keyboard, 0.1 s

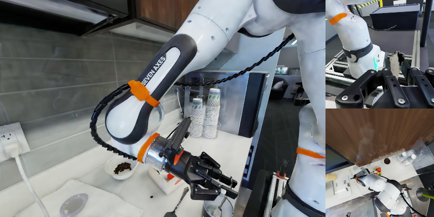R 162 283 243, 90 25 -37, -41 13 -90, 22. Camera 485, 0 30 95, 100 2 0

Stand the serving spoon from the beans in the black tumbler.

> x22
